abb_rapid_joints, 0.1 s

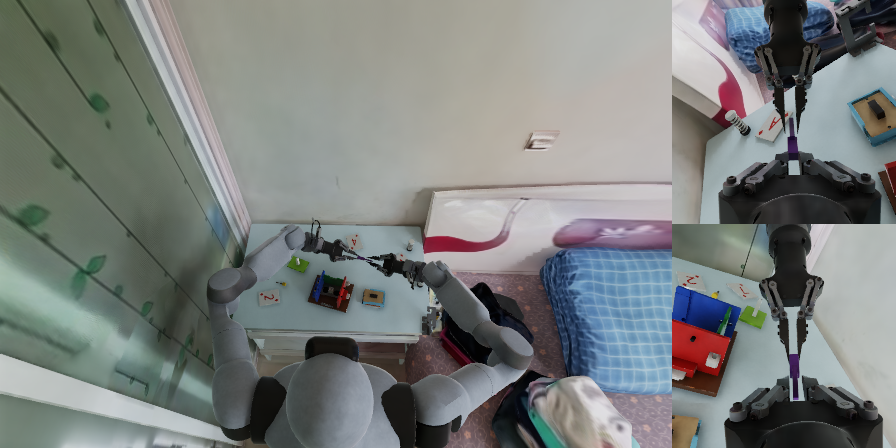R joints -13 40 -38 76 29 13 -36, 599 -109 112, 43 79 -43, 87 -25 42, 15. L joints -11 -67 66 -49 -36 -28 46, 611 -66 109, 3 -84 -54, -86 25 -44, 11. Camera -103 -24 1396, 56 3 -83, 3 -100 -2
T_ROB_R: MoveAbsJ [-13.0,40.5,-38.4,76.1,28.8,12.6,-36.4], vmax, fine, tool0;
T_ROB_R: g_MoveTo 14.9;
T_ROB_L: MoveAbsJ [-10.8,-66.5,66.4,-48.9,-36.3,-28.2,45.5], vmax, fine, tool0;
T_ROB_L: g_MoveTo 11.3;

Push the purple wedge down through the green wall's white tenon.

T_ROB_R: MoveAbsJ [-13.1,38.7,-38.2,77.3,29.5,13.0,-36.9], vmax, fine, tool0;
T_ROB_R: g_MoveTo 15.4;
T_ROB_L: g_MoveTo 0.0;
